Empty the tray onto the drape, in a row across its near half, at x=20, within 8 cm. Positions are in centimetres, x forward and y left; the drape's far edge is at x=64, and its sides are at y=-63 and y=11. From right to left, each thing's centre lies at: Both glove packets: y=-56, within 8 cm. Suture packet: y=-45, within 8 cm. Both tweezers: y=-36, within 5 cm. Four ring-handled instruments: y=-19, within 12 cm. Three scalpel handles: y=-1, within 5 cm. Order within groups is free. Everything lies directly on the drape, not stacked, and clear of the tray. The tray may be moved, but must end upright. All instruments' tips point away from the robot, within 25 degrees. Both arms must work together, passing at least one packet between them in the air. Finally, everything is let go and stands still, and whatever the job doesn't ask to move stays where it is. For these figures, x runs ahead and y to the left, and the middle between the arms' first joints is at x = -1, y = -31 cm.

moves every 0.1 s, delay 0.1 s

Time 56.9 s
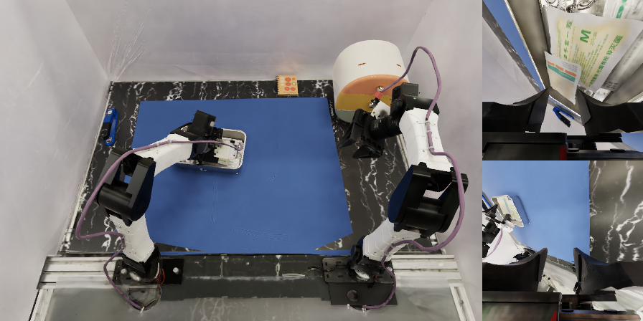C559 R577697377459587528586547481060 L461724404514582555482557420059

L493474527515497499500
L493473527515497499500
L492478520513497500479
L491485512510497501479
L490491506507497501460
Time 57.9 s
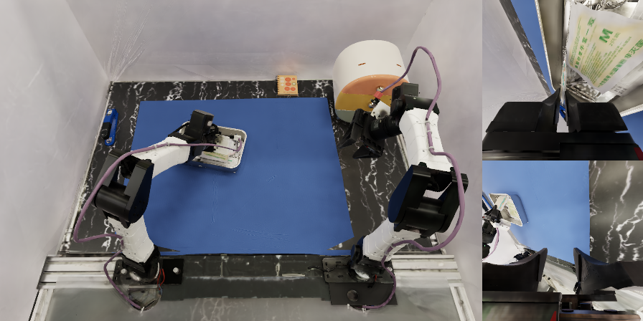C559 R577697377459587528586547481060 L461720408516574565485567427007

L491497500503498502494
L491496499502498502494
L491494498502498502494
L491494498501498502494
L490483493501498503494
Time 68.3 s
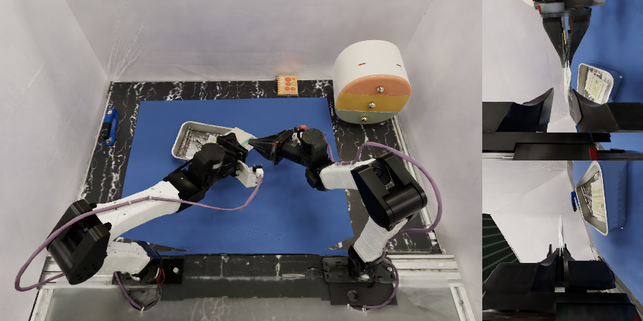C559 R504695385417517553496593464004 L492689380557536574488592464039

R499494499
R499495500 L498501500
R499496501 L498502500
R500497501 L494499493
R500498501 L489496486
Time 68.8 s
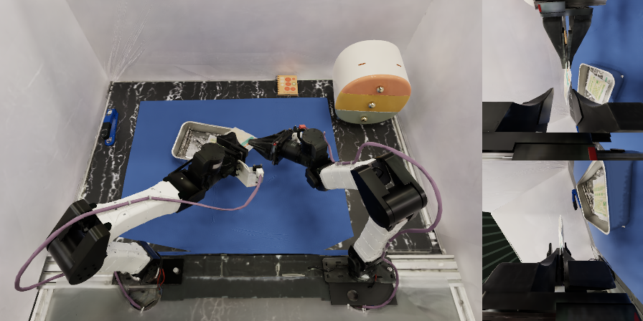C559 R504694384416515552495593464004 L492689380557536574488593464039

R510497495 L485493480
R519496488 L481496475
R529499483 L477511490485489505500
R537501481 L474521507472478507500
R550506480503496492498 L471533521460468509508
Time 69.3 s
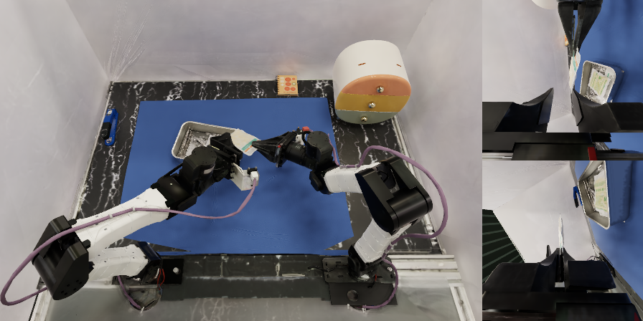C559 R510693381416514552493593464004 L488682376554537575491592462039

R559512476507491486498 L468539525454463509508
R570523473510485479498 L458546520450460511509
R574532467511481475498 L453549513448459511500
R573540460510477473498 L452547507447458511506
R572541457509474473498 L452545501447459512500
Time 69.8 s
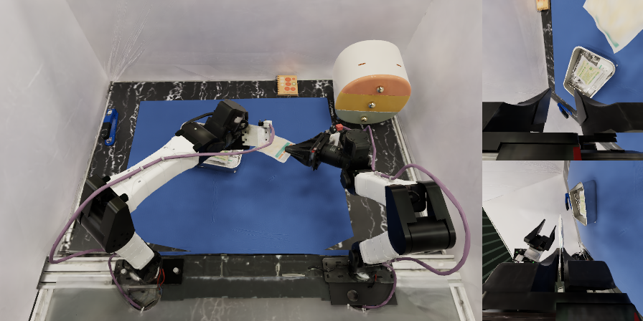C559 R538697376417527549516595475004 L485687394520574564509564424051

R571537456510472474498 L453542497450462499500
R576536452511471474498 L455540493453465487500
R572543453509473477498 L457536490458467473500
R569548452507475479498 L465527495463468464500
R553549454505478485498 L476526499467469458500
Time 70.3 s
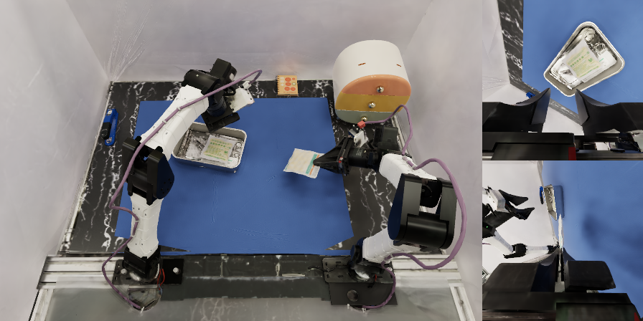C559 R558708372419545538544589488004 L469697407512593534551523417053

R537550458504481490498 L486526502468470455500
R521542464502485494498 L495528502468471454500
R507530472501489497498 L501526502469472454500
R499514480500492499516 L511530493469479467500
R497509483499495500516 L519531486469487479500
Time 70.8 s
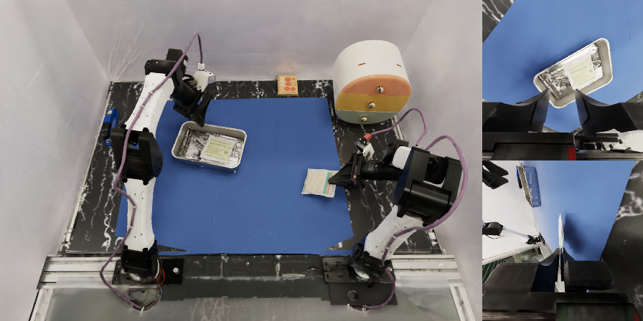C559 R568722365419551530554584501005 L460708416545588518577473442053

R497511484496497501526 L524527483475494488500
R497512484494498502514 L525525475478498491500
R504510485494499502509 L518515470482499493500
R511507485494499502500 L512506475486499494500
R517503486495499501500 L507502479488498495500
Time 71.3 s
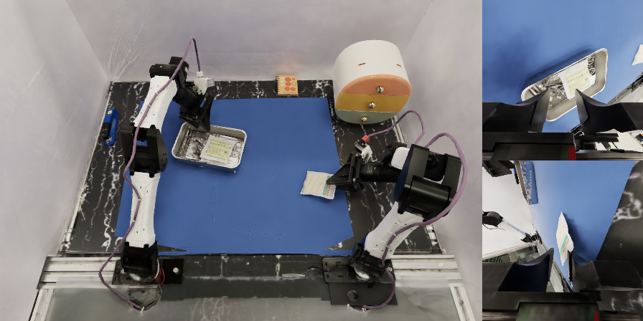C559 R569726364419551529554584503031 L465717415549587508577461450053

R520499487495499501500 L505499482490498495500
R519495488496498501500 L505499482490499495500
R518494487495498502500 L505499482490499495500
R515482485494498503500 L504499483491499496500
R512470484493498503500 L503500486492499497500
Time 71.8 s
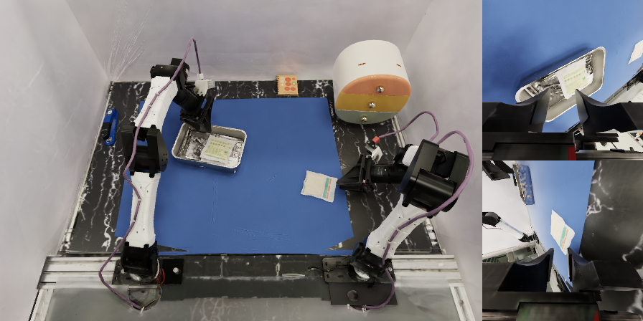C559 R578727364420552531555583503031 L466716413552586505576457452053

R508453484493498503500 L501501490495499498500
R505443484493498504500 L500500495
R504442484493496498500
R505446485492495491500 L500496503
R505452484491494486500 L500494504503501501500
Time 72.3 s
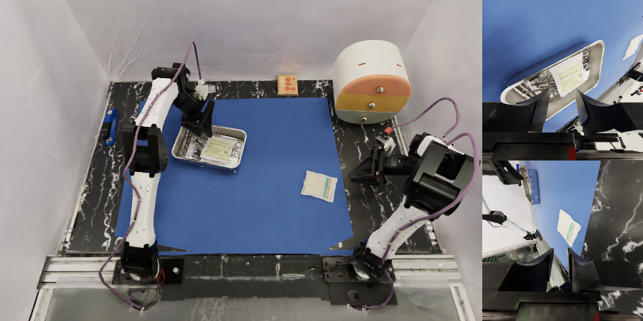C559 R584713366422555529559581505031 L467718410553585499576452456053

R505457484489494483500 L500494504503501501500
R504460483487495483500 L499494504503500501500
R504462482486495482500 L498496504
R505463481486495482500 L498497503
R506463480486496481500 L499497502
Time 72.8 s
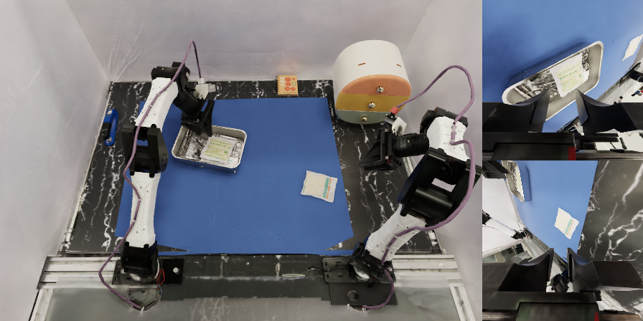C559 R589700368437574524577564507031 L467717410553585500576452455053

R502471479488497487500 L499497502
R498481476488499493500 L499497502
R495489474489500498500 L498498501
R494491476490500500500 L498499501
R493490479492500501500 L498499500
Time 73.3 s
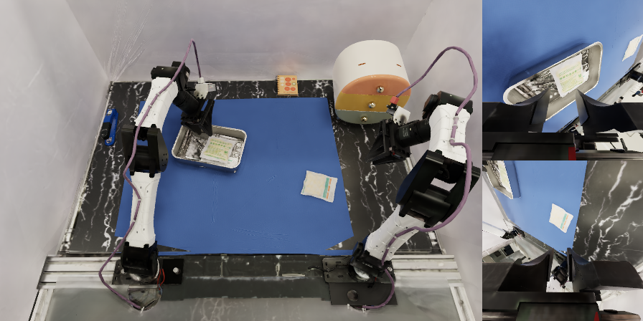C559 R591696368446582518584554506031 L467717411553585500576453455053

R493490480493500501500
R493490482494500501500
R494491486495500501500
R495494490496500502500 L500503500
R497498494497500502500 L500504500
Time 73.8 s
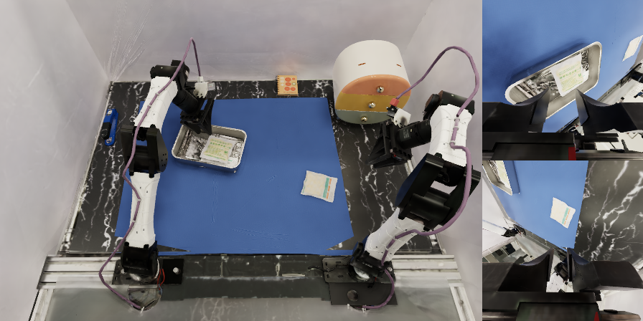C559 R590693363446583515584554503031 L466716411552585501576454455053

R498500498 L500504500
L500504500
R500501502 L500503500
R501501502 L500503500
R500501502 L500503500
R500501502 L500503500
R500501502 L501503500
R500501502 L501503500
R500501502 L500503500
R500501502 L500503500
R500501502 L500503500
R500501502 L500503500
R500501502 L500503500
R500501502 L500503500
L500503500
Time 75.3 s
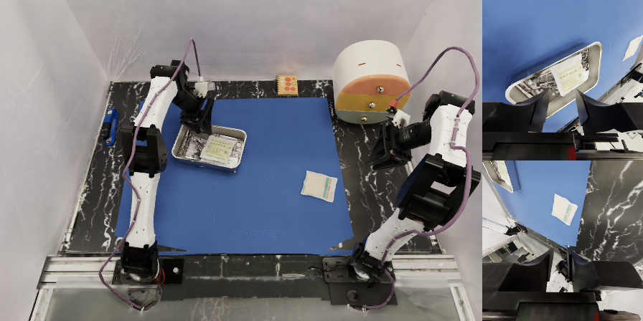C559 R589693362445583513583555502031 L466716411552585501576454455053

L500502500
L500502500
L500502500
L502509497496494500500
L503516494493488500500
L504521492491484500500
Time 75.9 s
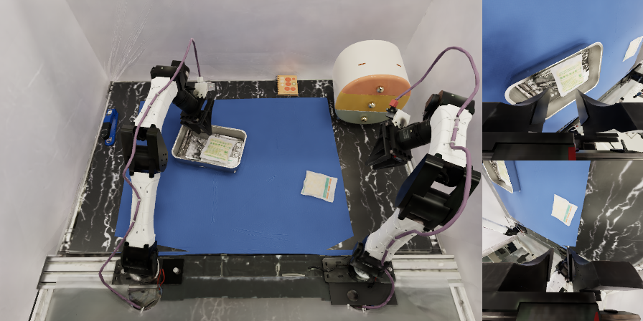C559 R590693363445583514584555503031 L467720410552585499578452459053

L505514494494482500500
L507499504501486499500
L508493509506491499500
L509498509506495500500
L510502506504498500500
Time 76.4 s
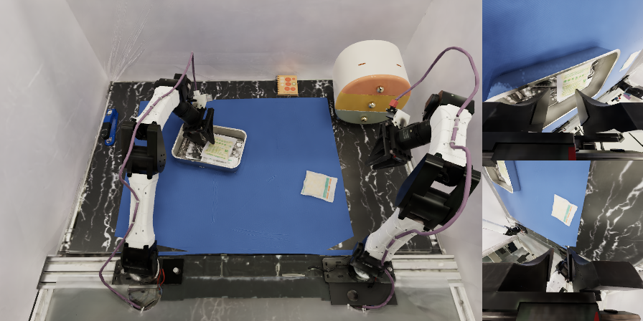C559 R589693363445582514583555503031 L468727408552586500583450476053

L510503503504500500500
L509504501
L506503499
L503500500
L502499500
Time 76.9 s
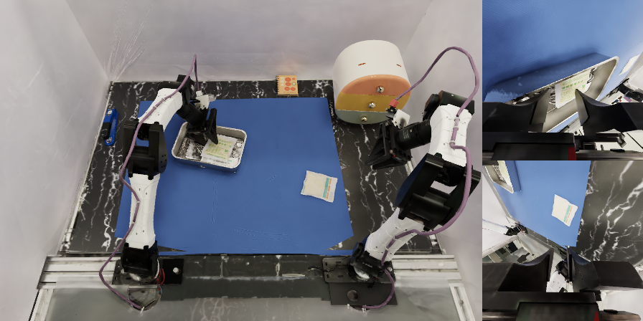C559 R589693363445582514583555503031 L470729409552585502583450475053

L502499500
L502499499
L502499499
L502499499
L502499499
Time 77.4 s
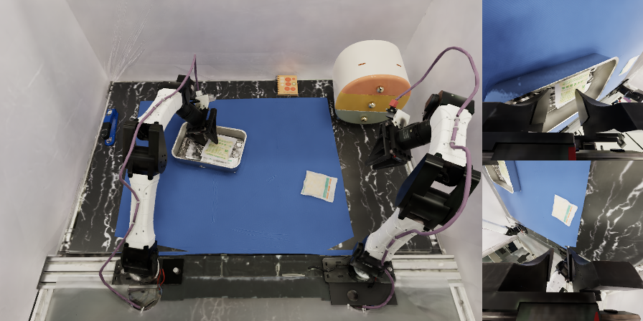C559 R589693363445582514583555503031 L470729409552585503583450475053

L502499499
hold
hold
hold
hold
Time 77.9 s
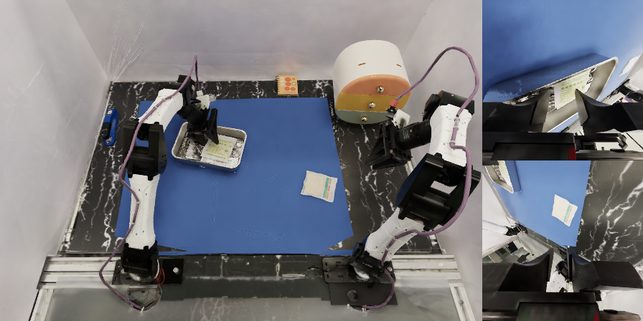C559 R589693363445582514583555503031 L471729409552586503583451475053

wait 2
L506499498
L512498497499499500500
L518498496
L522498496499498500500
L522498496
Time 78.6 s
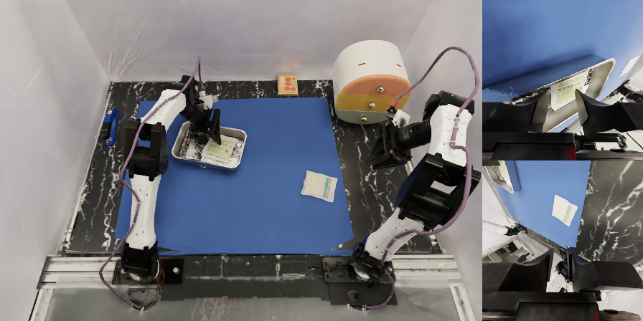C559 R589693363445582514583555503031 L475729408551586503583451474053

L520498496500497500500
L516499497500497500500
L514499498500497500500
L509498500
L504498501
